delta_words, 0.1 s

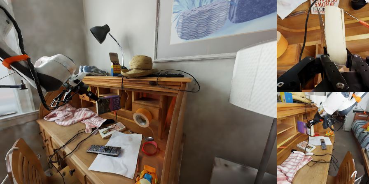R -265 177 587, 58 69 44, -62 2 79, 29. Camera 435, 0 19 98, 100 -1 0

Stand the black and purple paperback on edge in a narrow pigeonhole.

R right 7 away 4 ccw 1 close 29
